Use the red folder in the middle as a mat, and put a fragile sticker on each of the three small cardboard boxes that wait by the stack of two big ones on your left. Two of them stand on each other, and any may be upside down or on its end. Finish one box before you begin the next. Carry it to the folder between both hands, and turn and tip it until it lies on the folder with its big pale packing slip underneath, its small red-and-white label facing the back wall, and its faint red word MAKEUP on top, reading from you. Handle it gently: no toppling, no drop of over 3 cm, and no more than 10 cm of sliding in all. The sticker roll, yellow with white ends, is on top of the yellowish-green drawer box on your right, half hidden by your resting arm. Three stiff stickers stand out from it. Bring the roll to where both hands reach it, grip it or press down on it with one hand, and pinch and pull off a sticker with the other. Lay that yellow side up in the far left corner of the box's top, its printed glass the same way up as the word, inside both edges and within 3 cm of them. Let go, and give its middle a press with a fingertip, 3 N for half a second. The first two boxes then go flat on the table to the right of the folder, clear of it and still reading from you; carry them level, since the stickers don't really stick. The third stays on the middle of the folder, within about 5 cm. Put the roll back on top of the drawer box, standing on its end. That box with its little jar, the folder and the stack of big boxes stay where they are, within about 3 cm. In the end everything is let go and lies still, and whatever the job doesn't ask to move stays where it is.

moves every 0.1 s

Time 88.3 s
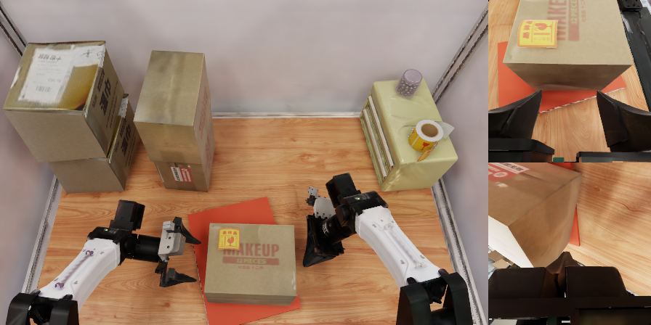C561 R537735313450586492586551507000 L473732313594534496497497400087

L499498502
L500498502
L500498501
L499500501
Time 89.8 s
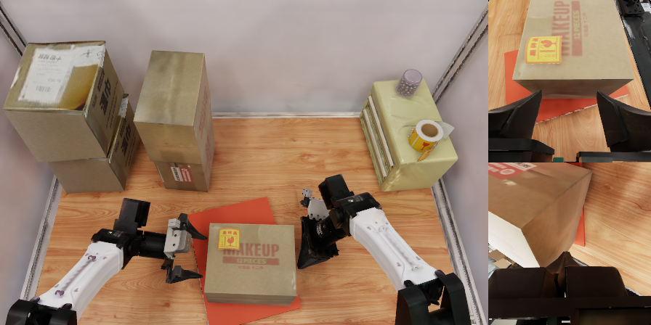C561 R533734311450586491586551507000 L478729315594533497497501400087

R474493508502500507500 L517503493498501498500
R473489510503500511500 L512501492498503496500
R474483512504499512500 L511494492500504495500
R474476512505499513500 L511487491501505495500
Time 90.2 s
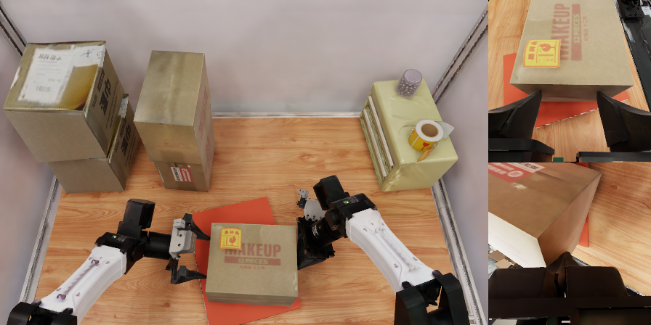C561 R531734311450586491586551506000 L479729315594533497497500400087

R476469510505499513500 L511480490501505495500
R477462508504499512500 L510473489501505495500
R480455505504498511500 L510466492500504496500
R483451503503498510500 L509461495499503496500
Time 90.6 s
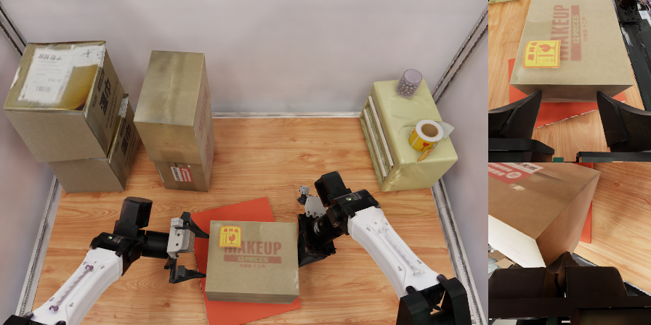C561 R531729312450586492586551507000 L479723314595532499498502400087

R493449503505497510500 L520454501502501495500
R504448502507496510500 L531450507505499494500
R514461499507496510500 L545461506505499492500
R519474497507496510500 L553471507505499489500
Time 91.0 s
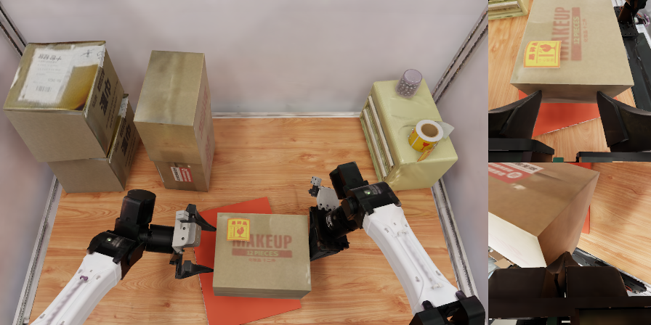C561 R536719312450586495586550508000 L484712315595531500499504400087

R519486495506495510500 L556482507504499487500
R519491493504495511500 L557490505502498487500
R520493490503494511500 L557494504502498488500
R518492490503495512500 L556495504502497489500
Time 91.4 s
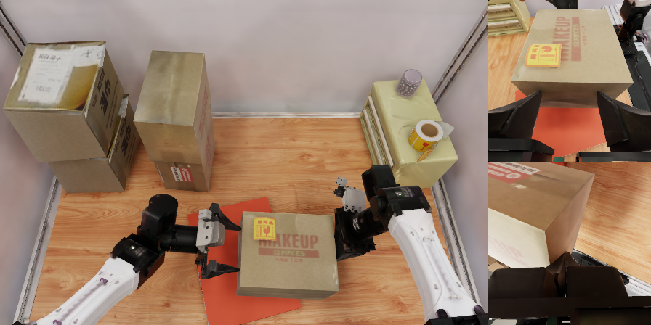C561 R552718312453588501588547510000 L500710314597523500499503400087

R518491490504495510500 L554492506503497489500
R519491490504495509500 L552490507503496489500
R519492490503495508500 L550489507503495489500
R520493491502495508500 L553485507504495488500
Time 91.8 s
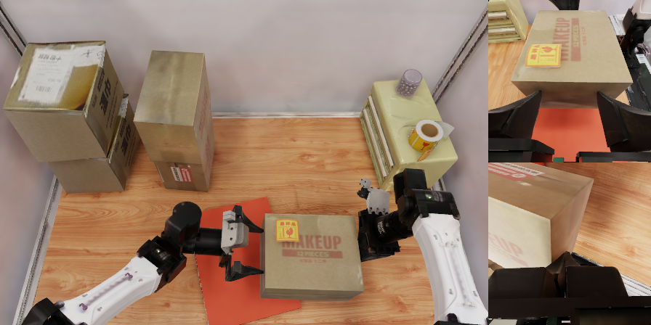C561 R565718311456590506589543513000 L513712313598519500500501400087

R522492493502496509500 L556480507505495486500
R517492494501496509500 L551477509506496486500
R517492495501497510500 L552475508506496485500
R518493496499497510500 L553474507506495485500
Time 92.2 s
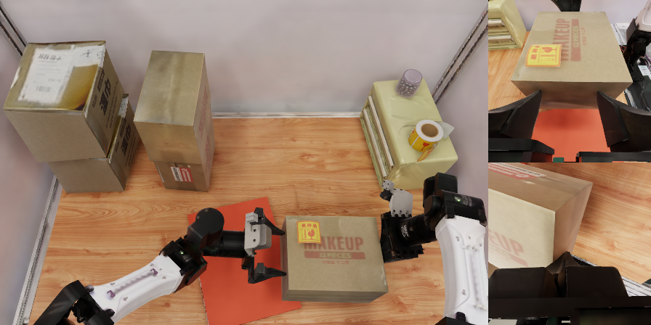C561 R578718311459590511591540515000 L525712313599515500500499400087

R514494495498497511500 L550475505506496485500
R516495493497497511500 L552476503505496485500
R516494491497497511500 L553477503504496485500
R512493490497497511500 L550477502504496485500
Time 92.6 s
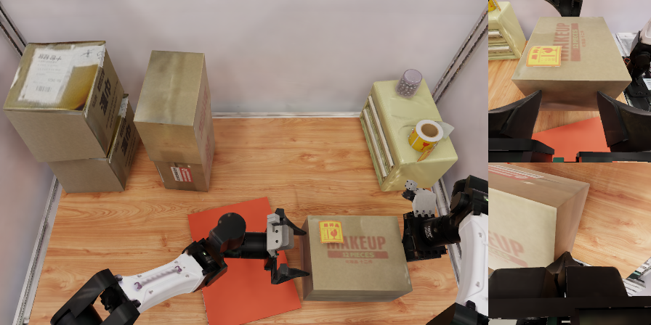C561 R591718312461591514592537515000 L538712313599510501501499400087

R514494490497498511500 L552477500504496485500
R512494490497498511500 L551478499503497485500
R509494490497498512500 L549476499503497485500
R505496491497499513500 L545477498504497485500
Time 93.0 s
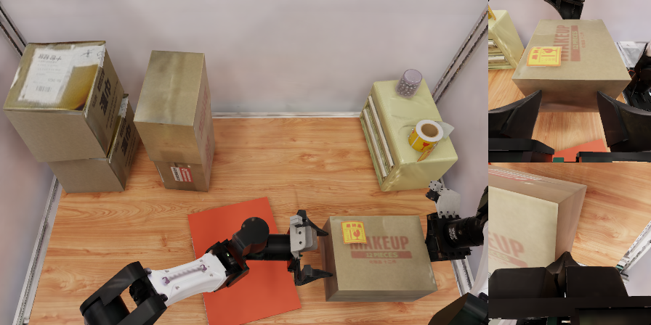C561 R603718312465592518593533516000 L550713313600506502502499400087

R498498492496499513500 L538478497504498486500
R493499493496499514500 L534478496504498486500
R490499494496499514500 L530479496504499487500
R484498494496499514500 L524478496504498487500
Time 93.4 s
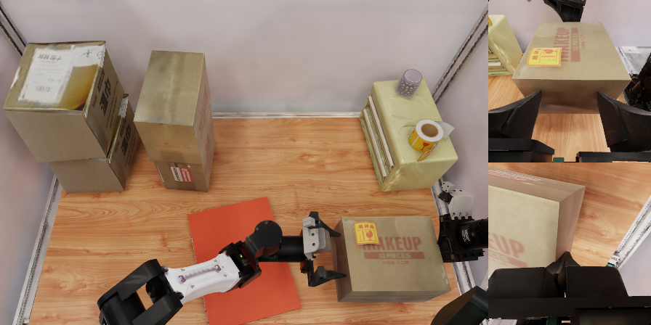C561 R609719312466592519594531516000 L557714313600504502502499400087

R479500493495500515500 L521480496504499488500
R476502493494500516500 L518482496503499489500
R475505492493500516500 L517484496503499489500
R473507490493501517500 L517486495503499490500
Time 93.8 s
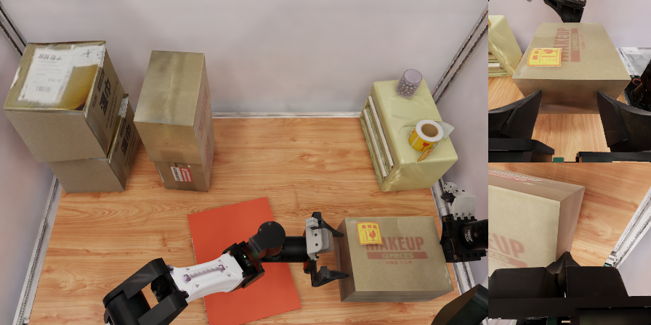C561 R611720312467592520594530516000 L558715313600503502502499400087

R472509489492501518500 L517487494503500490500
R471508488492501518500 L517487493504500490500
R471505489492501518500 L516484494504500490500
R469503490492500517500 L515482494504499489500
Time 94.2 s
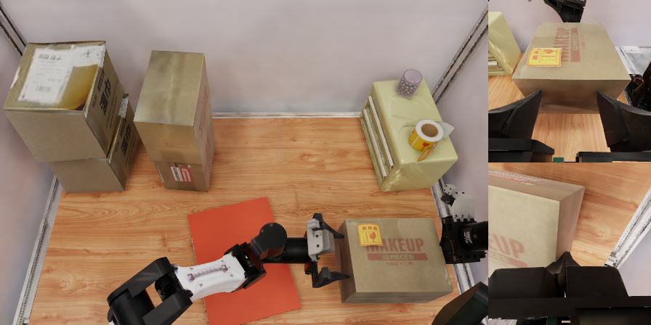C561 R612722312467592519594531516000 L559717313600503502502498400087

R469501489492501517500 L514480494504499489500
R469501489493501517500 L514480494504499489500
R469501489492501518500 L514480494504500490500
R468500489492501518500 L514480494504500490500
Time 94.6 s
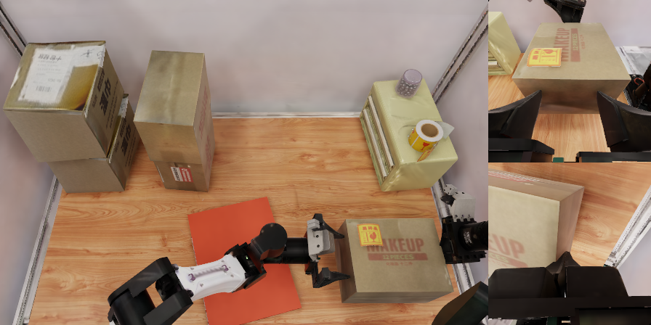C561 R612723312467592520594530516000 L559717313600503502502498400087

R468500489492500518500 L514480494504500489500
R468499489492500518500 L514479494504500489500
R470514491494500517500 L512489493505500488500
R471529494495500516500 L511498493505500487500
R472532495495501515500 L511500492505500486500
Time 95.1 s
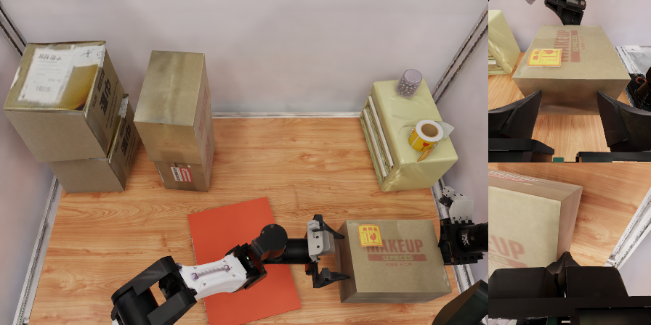C561 R613727312468592520594530516000 L560720313600503502502498400087

R469528493495500516500 L508509491505500487500
R467522491493500517500 L506514490504500488500
R466517490493500518500 L505510489504500489500
R466517489492500517500 L505512489503500491500
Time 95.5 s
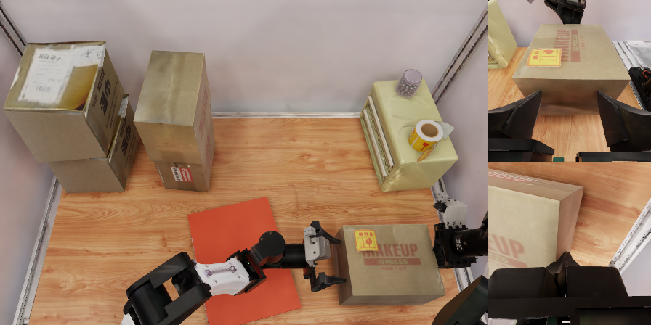C561 R613733312468592521594529516000 L560728313600501502502498400087

R466518488492500517500 L505512489502500493500
R476514491494499512500 L502509491502501496500
R486510494495499508500 L500508493501501498500
R499506497497498504500 L494505496500501500500
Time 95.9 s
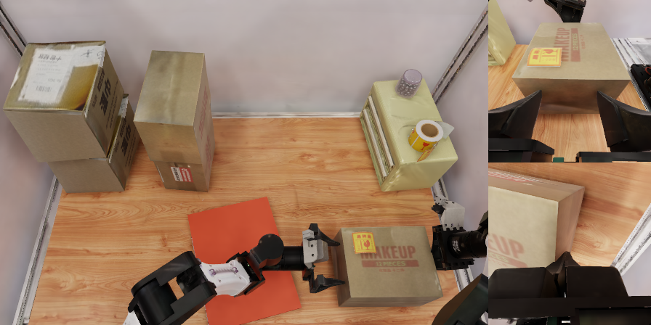C561 R613736312468593520594529516000 L560731313600501502502499400087

R512505499499498500500 L488505499500501501500
R521504498498499500500 L482503500500500501500
R529504497496501500500 L476501500
R531494501495503495514 L467491508501495499492
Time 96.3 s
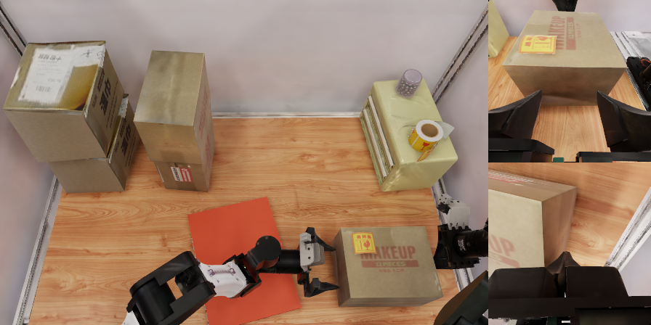C561 R617736313469593521595528515000 L556735311600505500500496400086

R528485503494505489509 L461480519503491497492
R521480505494505486508 L461476523504490496494
R515472509496507485505 L461473524504489496492
R510465513498509484507 L461475522504489496492
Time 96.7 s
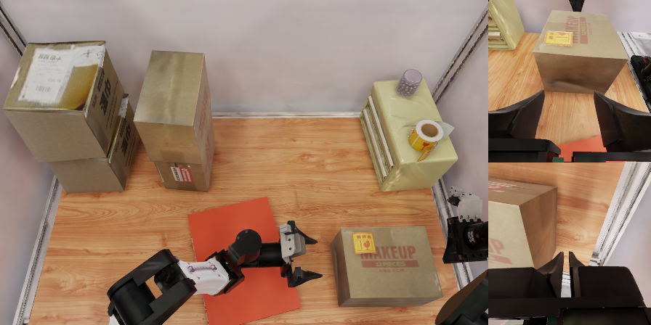C561 R623730315481596519598517511012 L545731316600506508508495400075

R507460515501510484506 L461479519503490497494
R499458519503511487509 L462480519503490497491
R492460520505512492508 L463481518503490498492
R486463523505512496506 L463483517503490499494
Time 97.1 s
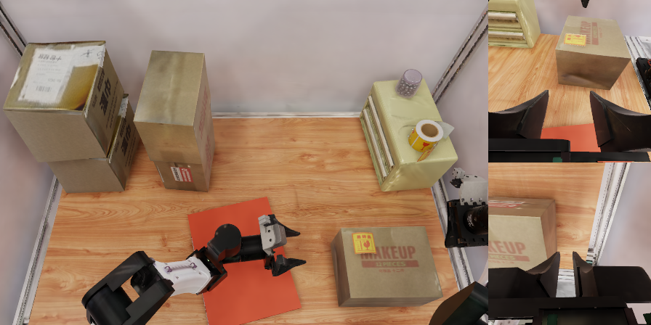C561 R621718322493597525600506504022 L534725321599504516516496401064

R488472518504511498500 L470487512502492499500
R483476519504510502509 L470489513502492499492
R477479520505509506509 L468491513502491499492
R471478524506508508506 L463491514501491500494
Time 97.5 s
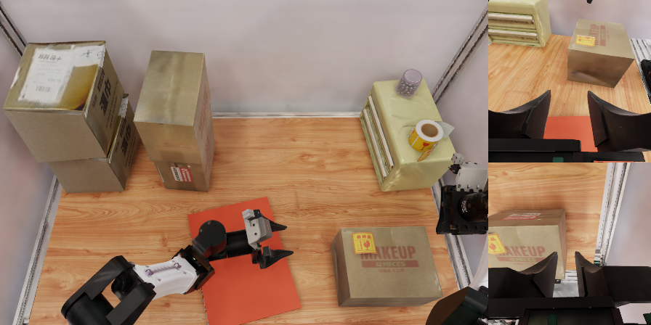C561 R615711327494595530600507497031 L526721325597504522523497403057

R473482522506506508500 L469490512502492500500
R469486523505506511508 L469488512502492499491
R466488524504506514508 L469490511502492499491
R461488528505506516506 L464493512501492500494
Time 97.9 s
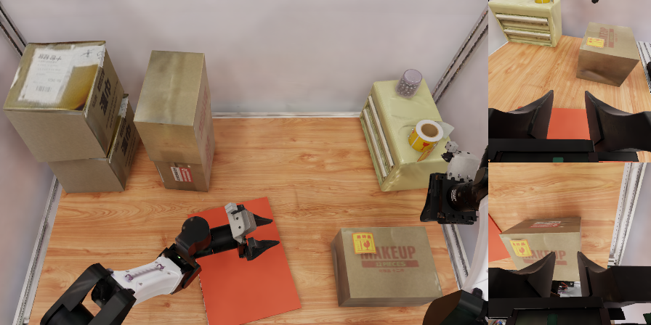C561 R606706333487593535598516493038 L517717328596504529529497404048

R467491526504504515500 L469494511501493500500
R466496526502504516509 L469492510501493500492
R465498527501504518509 L468493509501493500492
R460498530501505519506 L463494511501492501494
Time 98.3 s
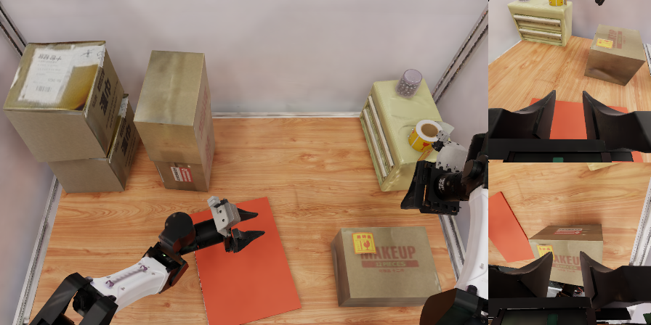C561 R595704338476589538595529491046 L509713332593503535536498407041

R466498525501504516500 L469496510501493500500
R466497527501504516508 L469496510501493500492
R466496530501505517508 L469497509501493501492
R461496535502505519506 L463496511500491501494
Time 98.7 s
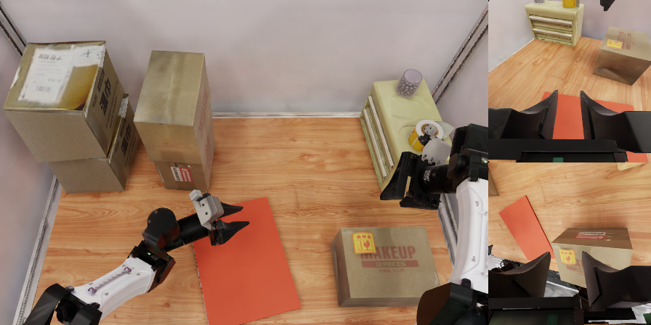C561 R584702343465586538590543487053 L500710336591503542542498409034

R469498530502504515500 L471496509501493500500
R469497531502504515509 L471497508501493500491
R468496532502505515509 L471500508500493501491
R462496537502505517507 L464499511499492501494
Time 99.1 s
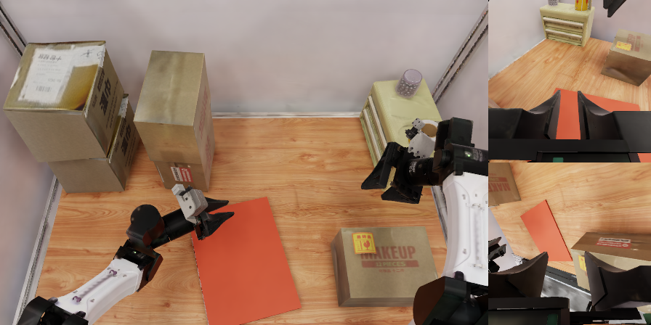C561 R574702348455581538583554483062 L491706339588503548548498412025

R468497533503504514500 L470498509500493501500
R467496534503504514508 L470497508501494501492
R467494535504505514508 L470498508500494501492
R461494538503505515506 L465496511501492501494
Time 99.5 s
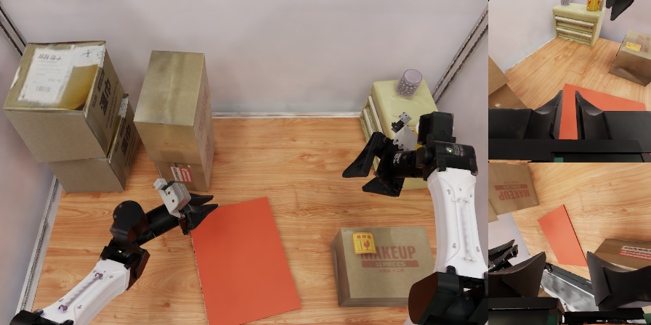C561 R564700354448575541575563480069 L482704342584503554554498416018

R468497534503504513500 L471496509501493500500
R467497534503504513509 L472494508502493500492
R467496535503505513509 L471494509501493501492
R461495537503505514506 L465492511501492501494
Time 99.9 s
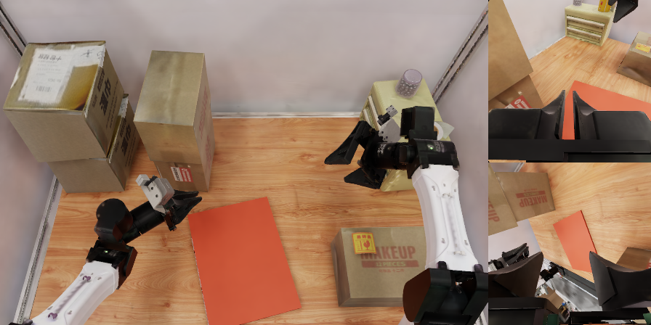C561 R553698360442569544567571478077 L472702345580504559559498420010

R466498532503504512500 L471492510502493501500
R466498532503504513508 L472489511503493500500
R466497532503505513508 L471486512503493500500
R462496535503505514506 L465483513504492500500
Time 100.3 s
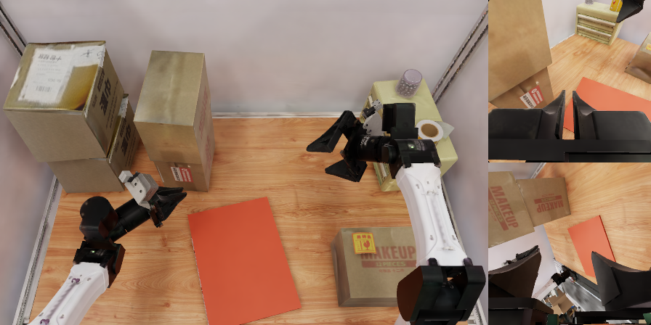C561 R543695365437562547558578477085 L463701347576505565565497424010

R467499530503503511500 L471483511504493500500
R465498530503503512500 L471482511504493501490
R465496531503504512500 L471483511503493501490
R461493533504505514500 L464482514503491501500
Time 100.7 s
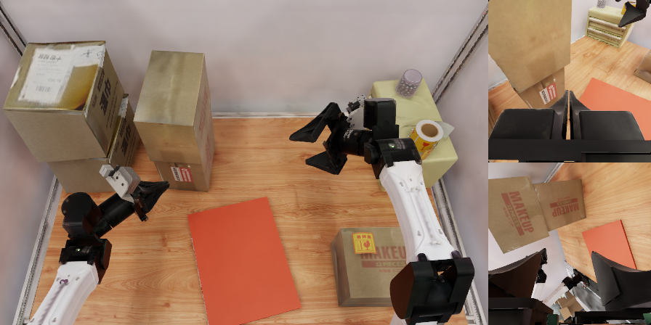C561 R532693370432554549549584476085 L454697350571504570570498429000

R467496528504504511500 L471485511503492501500
R466495529504504512500 L471485512503492501500
R467494531504506512500 L471484513503492501500
R462493534505506514500 L464480517504490501500
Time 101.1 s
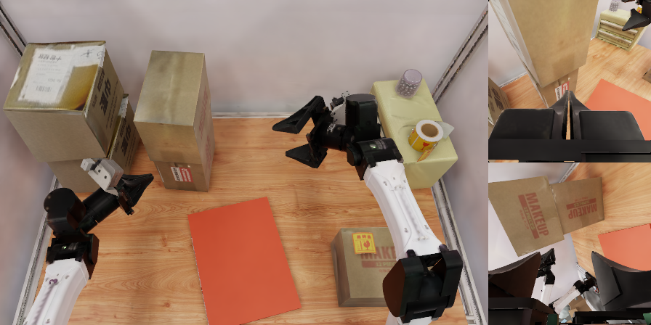C561 R521689375427546551539589475085 L445693353566504575575498434000

R469496529504505511500 L470483514504491501500
R468493530505506511500 L472485518503491501500
R468490532505507512500 L473486522502490500500
R463487535506508514500 L467481528503488500500
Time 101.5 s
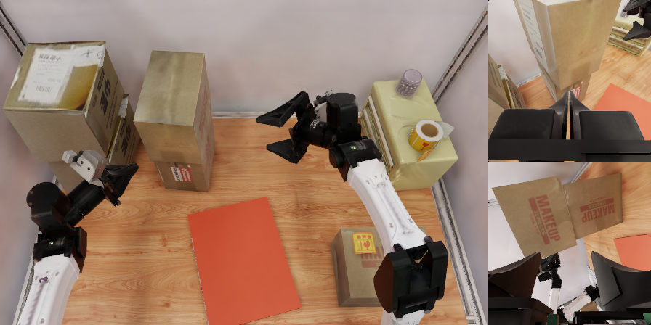C561 R511688379425539553528592473085 L438686357561502580580501439000

R469488530506506512500 L472488525502489500500
R467484530507506513500 L477491530501488499500
R467480532507507514500 L482491535501488499500
R462476535508508517500 L482487544502486499500
